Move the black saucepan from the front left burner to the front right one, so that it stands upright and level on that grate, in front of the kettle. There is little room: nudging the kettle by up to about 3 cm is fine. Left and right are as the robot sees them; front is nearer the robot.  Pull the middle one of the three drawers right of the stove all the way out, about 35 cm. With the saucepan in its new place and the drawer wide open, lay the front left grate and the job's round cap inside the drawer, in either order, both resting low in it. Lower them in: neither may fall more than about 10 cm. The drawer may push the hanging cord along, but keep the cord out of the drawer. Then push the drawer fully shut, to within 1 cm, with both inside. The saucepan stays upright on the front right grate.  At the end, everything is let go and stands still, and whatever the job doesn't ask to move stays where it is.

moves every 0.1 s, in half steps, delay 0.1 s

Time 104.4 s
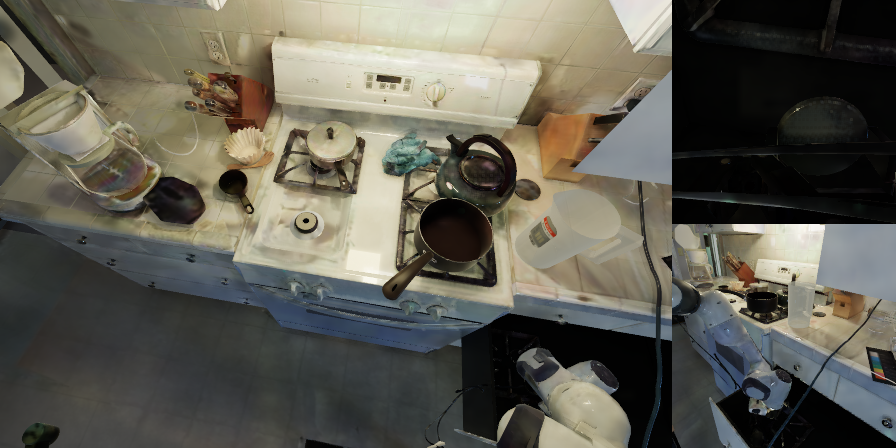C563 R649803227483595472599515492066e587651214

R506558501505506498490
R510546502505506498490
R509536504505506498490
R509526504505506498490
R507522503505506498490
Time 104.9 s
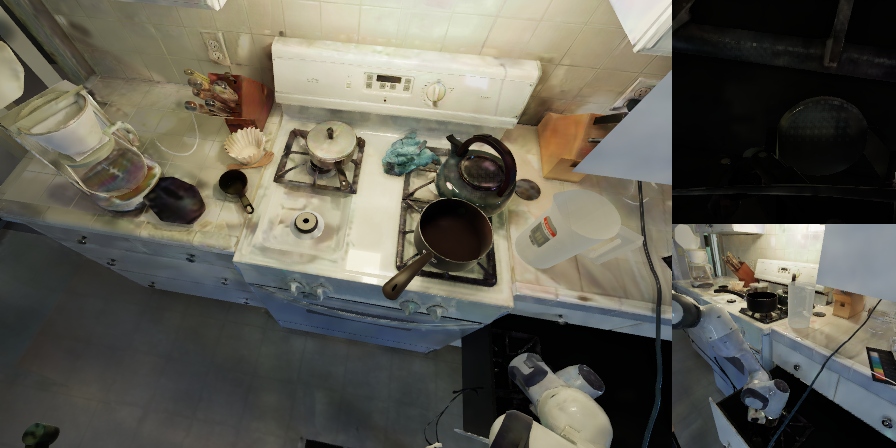C563 R649812226484595473599515492066e587660212

R505520503505506498490
R504520502504506497490
R504520502504506497490
R504520502504506497490e512516484
R506516501503506499490e512510484
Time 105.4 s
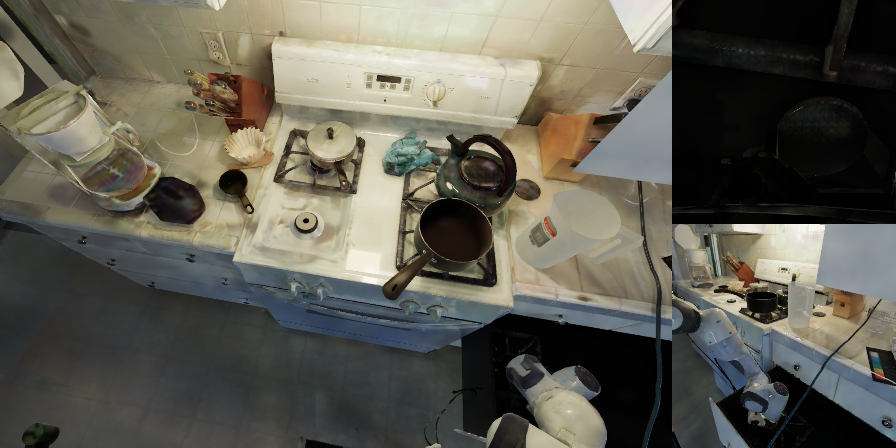C563 R648815226484595473599515492066e588663210

R507510499503506499490
R510504498
R508500497
R505498498
R504498497
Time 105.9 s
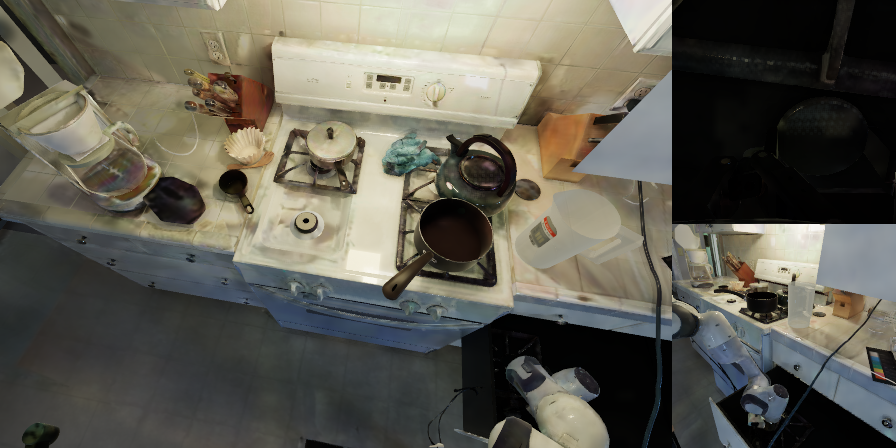C563 R649817227483595474598515491066e589665209

R504498497
hold
hold
hold
hold
